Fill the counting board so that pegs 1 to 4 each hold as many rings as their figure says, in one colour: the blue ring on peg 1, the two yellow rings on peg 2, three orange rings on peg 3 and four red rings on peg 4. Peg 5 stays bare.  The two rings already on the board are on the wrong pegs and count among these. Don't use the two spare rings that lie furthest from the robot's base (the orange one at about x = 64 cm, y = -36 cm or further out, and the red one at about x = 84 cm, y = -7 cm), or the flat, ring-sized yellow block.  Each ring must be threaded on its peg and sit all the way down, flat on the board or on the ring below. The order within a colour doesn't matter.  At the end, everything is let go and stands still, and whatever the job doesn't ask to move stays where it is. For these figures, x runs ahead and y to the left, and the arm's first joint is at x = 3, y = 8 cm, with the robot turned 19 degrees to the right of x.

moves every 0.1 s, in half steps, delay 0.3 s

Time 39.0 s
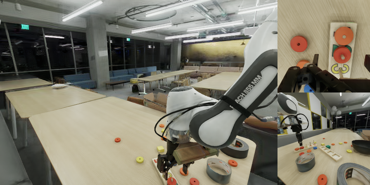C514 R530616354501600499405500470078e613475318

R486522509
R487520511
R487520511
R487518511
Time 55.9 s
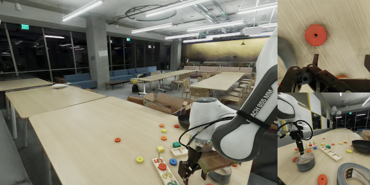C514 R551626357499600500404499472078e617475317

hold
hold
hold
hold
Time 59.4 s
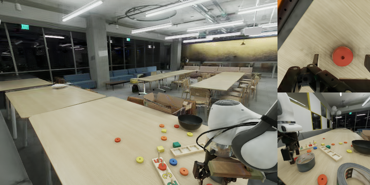C514 R565627350500600500401500511078e625474305

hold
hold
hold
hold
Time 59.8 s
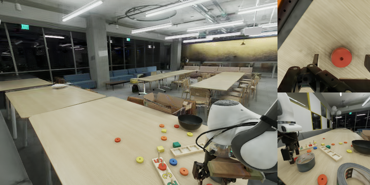C514 R564627350500600500401500511078e625474306

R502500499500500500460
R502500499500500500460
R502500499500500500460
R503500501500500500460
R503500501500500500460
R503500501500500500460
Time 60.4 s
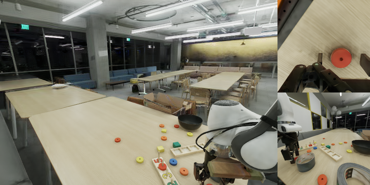C514 R564627350500600500401500511065e625474306

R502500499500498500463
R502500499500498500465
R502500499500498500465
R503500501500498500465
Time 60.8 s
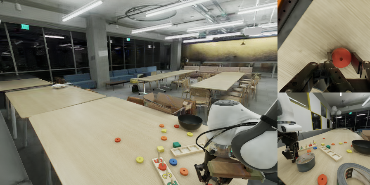C514 R564627350500600500401500511036e625474306

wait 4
R502482499
R502464499
R479450513500496500490
R456438527502492499490
R440438535502488499490
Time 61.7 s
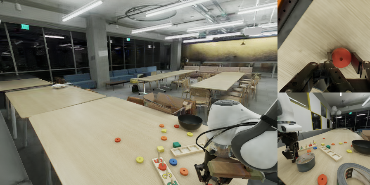C514 R564626350499600500401499510036e625474305

R430444544499486498490
R428452551499486496490
R432460554498486494490
R428468557498486494490
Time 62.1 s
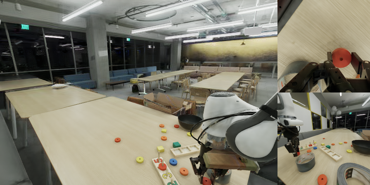C514 R558619352498600500400498507036e628474302

R423474559497486492490
R424478557497486492490
R420480558496486493490
R418482559496484495490
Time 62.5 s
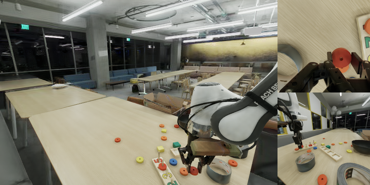C514 R548612358497600501400497500036e626474305

R420484556498486494490
R423492555498486494490
R432498550497488492490
R441504545497490492490
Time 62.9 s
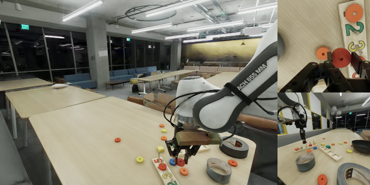C514 R537608365497600501400497493036e620474312

R450506540498492494490
R459504535498492494490
R468502530498494494490
R478506524500496494490
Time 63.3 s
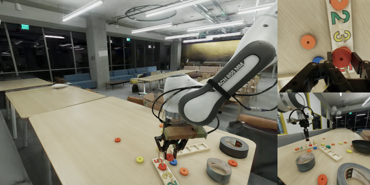C514 R528607370498600501401498488036e614475319

R487510519
R495516516
R497518516
R497518516
